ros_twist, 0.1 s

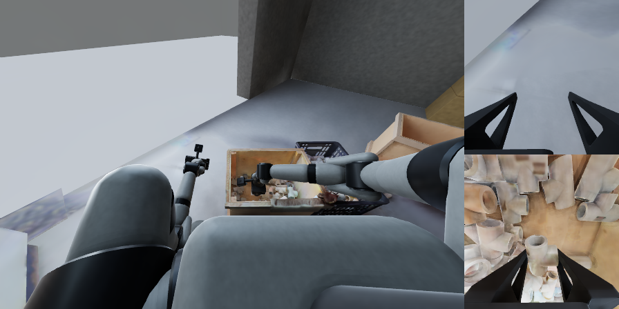R 414 -72 76, 1 -1 -100, 100 -4 1, 46. L 593 272 122, 75 11 -65, -3 -98 -20, 89. Base. Camera 63 60 740, 69 0 -72, 0 -100 0

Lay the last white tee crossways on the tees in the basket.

right_twist: {linear: {x: -0.021, y: -0.013, z: 0.082}, angular: {x: 0.03, y: 0.04, z: 0.02}}
right_gripper: {position: 0.034}
left_twist: {linear: {x: 0.000, y: 0.000, z: 0.000}, angular: {x: 0.00, y: 0.00, z: 0.00}}
left_gripper: {position: 0.089}
cmd_vel: {linear: {x: 0.000, y: 0.000}, angular: {z: 0.00}}
